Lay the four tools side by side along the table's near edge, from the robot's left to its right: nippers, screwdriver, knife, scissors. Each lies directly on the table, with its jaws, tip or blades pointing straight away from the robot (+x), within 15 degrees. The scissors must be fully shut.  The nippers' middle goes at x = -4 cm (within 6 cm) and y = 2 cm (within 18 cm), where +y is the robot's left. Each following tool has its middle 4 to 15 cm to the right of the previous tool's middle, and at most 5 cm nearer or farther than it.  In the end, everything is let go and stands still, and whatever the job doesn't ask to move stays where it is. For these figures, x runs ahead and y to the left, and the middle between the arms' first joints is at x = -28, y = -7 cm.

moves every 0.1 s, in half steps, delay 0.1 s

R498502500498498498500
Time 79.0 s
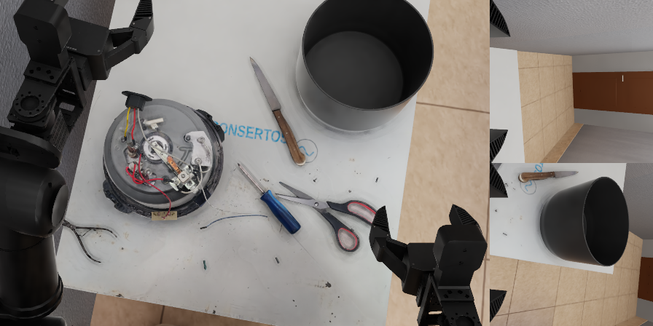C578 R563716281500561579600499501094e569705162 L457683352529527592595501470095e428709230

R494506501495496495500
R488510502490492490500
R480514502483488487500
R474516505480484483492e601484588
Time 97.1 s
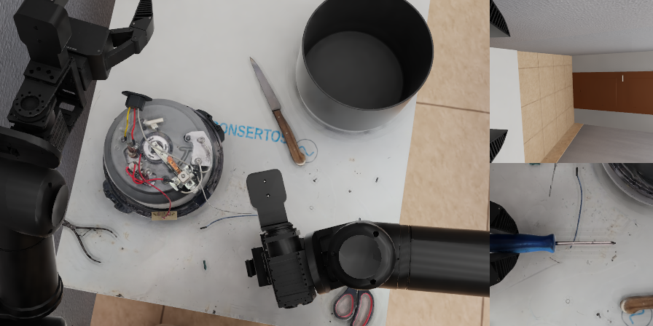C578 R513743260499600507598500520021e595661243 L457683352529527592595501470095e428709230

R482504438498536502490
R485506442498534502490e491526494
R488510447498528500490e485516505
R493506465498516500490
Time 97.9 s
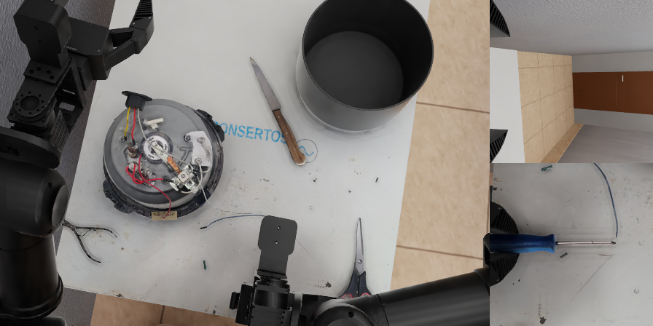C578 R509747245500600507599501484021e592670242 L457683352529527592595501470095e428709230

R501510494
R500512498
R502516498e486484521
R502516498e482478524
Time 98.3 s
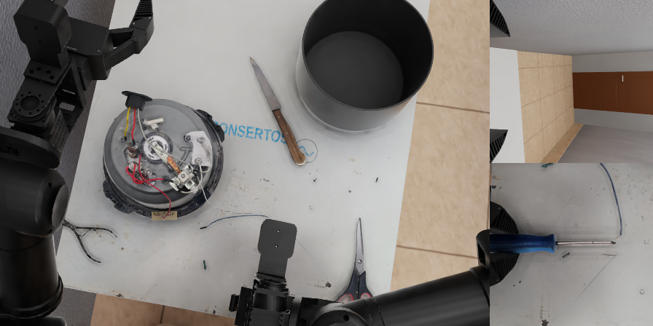C578 R508749244500600507599501484021e591669243 L457683352529527592595501470095e428709230

R505508503
R504508499
R502508500
R502504500500502498519e485482519
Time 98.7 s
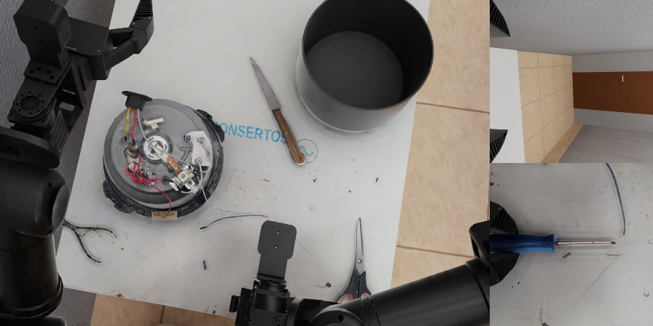C578 R509751244500600507599501484021e589666246 L457683352529527592595501470095e428709230

R500502500500502498519e484478522
R502500502502498500516
R502502498500500500507
hold
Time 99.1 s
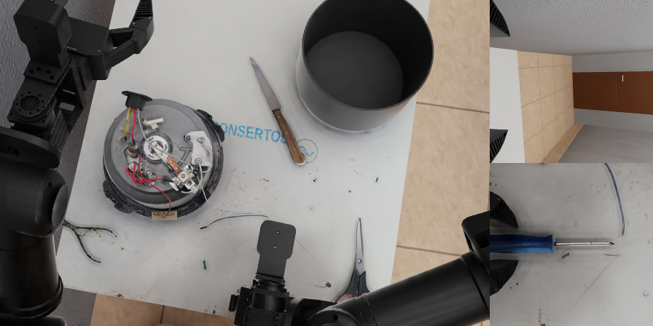C578 R509751244501600507599501483037e587664248 L457683352529527592595501470095e428709230

hold
hold
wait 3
R500490502
R502482502
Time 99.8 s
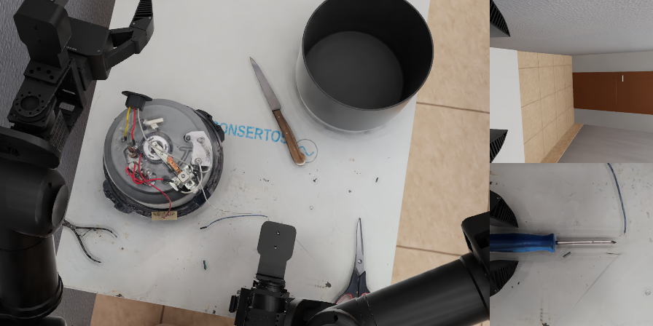C578 R509751244501600507599500483038e587663249 L457683352529527592595501470095e428709230

R503466507502498500500
R505456513502496500500e505454515
R508462531502492502500e511442514
R515472546504488501500
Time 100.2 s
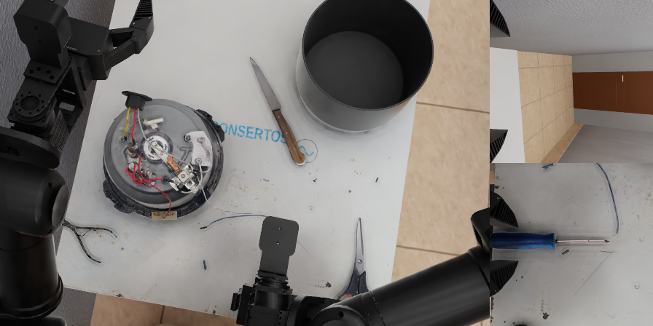C578 R510745245501600507599500485038e588658250 L457683352529527592595501470095e428709230

R524486559504488499500
R525496566504486499500
R526500572504486501500
R528500570504486501500
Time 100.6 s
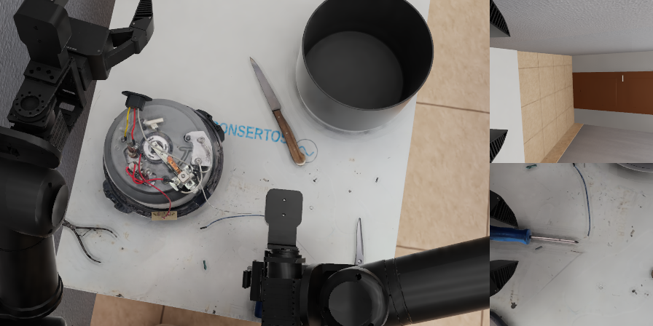C578 R514743256499600508600501497038e592648250 L457683352529527592595501470095e428709230

R528500570504488499500
R528500568504488499500
R526500570504486499500
R526502570504486499500e502492500
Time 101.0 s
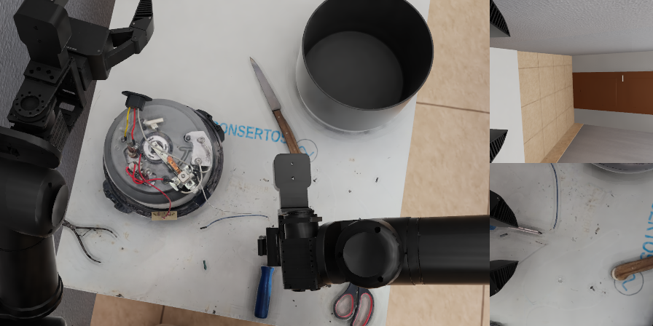C578 R518743269497599510600502508038e594642249 L457683352529527592595501470095e428709230

R518502572504486499500e496500503
R511502569502488500500
R506502570504486499500
R504500575504486499500
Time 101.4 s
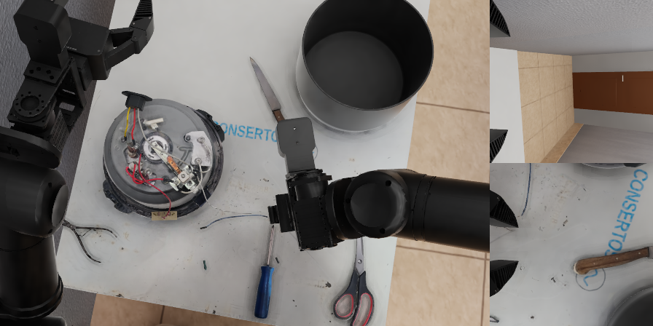C578 R521744282496599511598502519038e592641251 L457683352529527592595501470095e428709230

R504498573504486499500
R504498575506486499500
R503500544504492499500e485506509
R503500538502494500500e487510507
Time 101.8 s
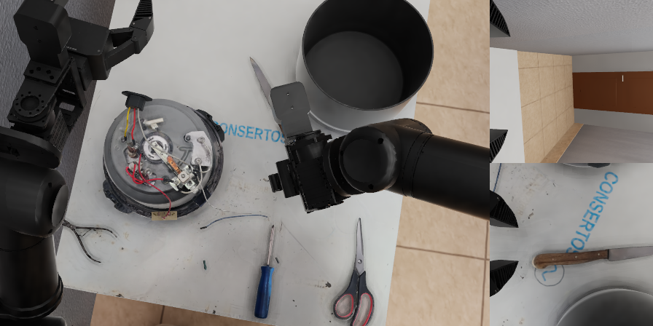C578 R522744295495599513596501529038e586639255 L457683352529527592595501470095e428709230

R501502538500492500500
R501500545502492500500
R501500526
R503498524502498500500
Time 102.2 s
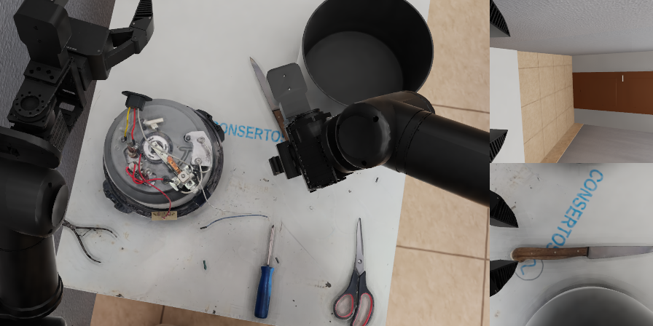C578 R522744302494599513594501535038e583639256 L457683352529527592595501470095e428709230

R501500524502496500500
R503500524502496500500
R501500518502496500500
R503498516
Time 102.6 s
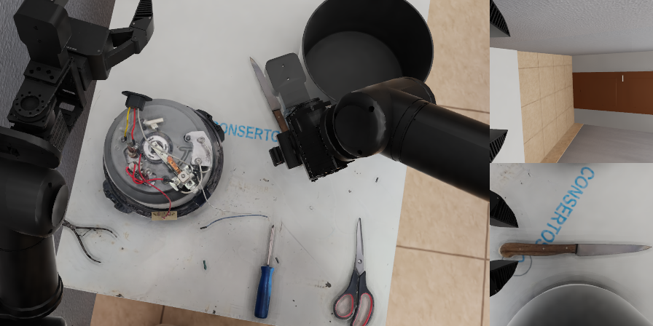C578 R522744306494599514593501537038e581639257 L457683352529527592595501470095e428709230

R500498512
R503500514500498500500
R501500516502496500500
R503500514
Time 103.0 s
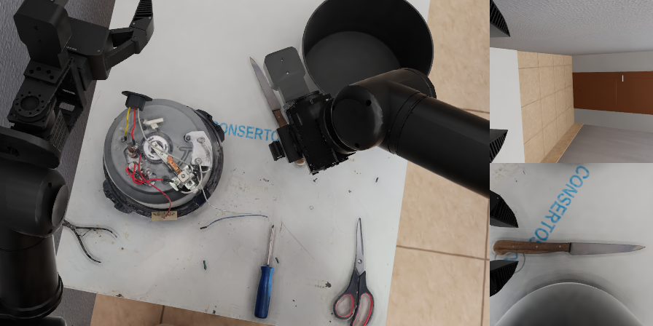C578 R521744309493599515592501539038e579639258 L457683352529527592595501470095e428709230

R501500506
hold
Re504510497
Re504510497
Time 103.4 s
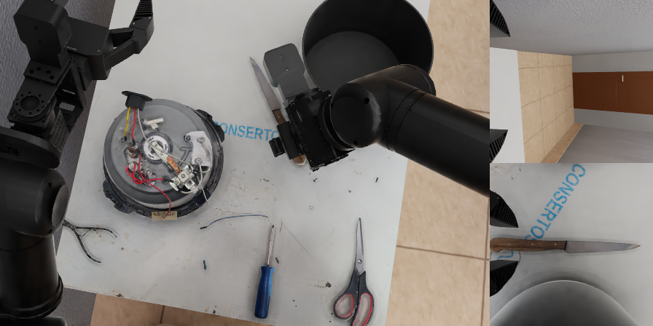C578 R522744310493599515592500540038e578639258 L457683352529527592595501470095e428709230

hold
hold
hold
R502504500
R504508497
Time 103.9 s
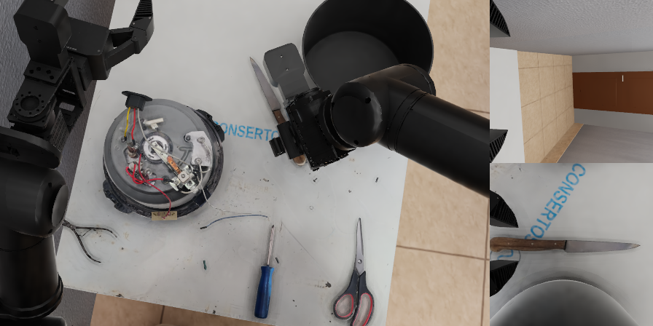C578 R522744310493599515592500540038e579640258 L457683352529527592595501470095e428709230

R503516495
R503524493
R502528491
R503528493
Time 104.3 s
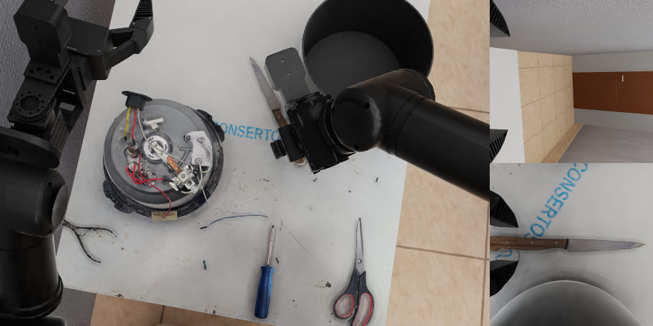C578 R522747310493599516592500540038e579642258 L457683352529527592595501470095e428709230

R501524496
R499518496
R500512498
R500508500
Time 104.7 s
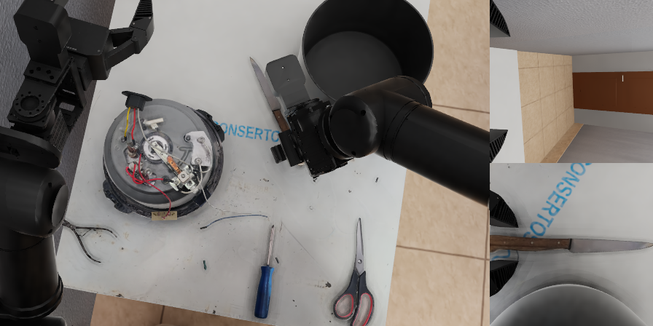C578 R522751309493599515592500540038e579644258 L457683352529527592595501470095e428709230

R500504500498500500461
R500502498498500500461e502512498
R500502498500500500472e504512497
R498502498500500500482
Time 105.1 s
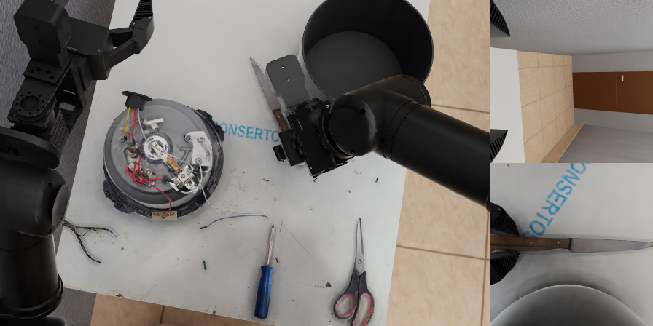C578 R523752309493599515592500540019e578645258 L457683352529527592595501470095e428709230

R500500498500500500482
R500500498500498500482
R500492498
R500484500
